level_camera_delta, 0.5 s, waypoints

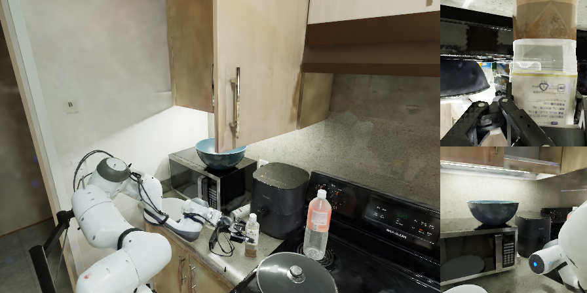R 148 753 907, 92 28 -27, 28 1 96, 57. Camera 858, 0 33 94, 100 0 0

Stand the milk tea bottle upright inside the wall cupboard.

R498475501500500499460
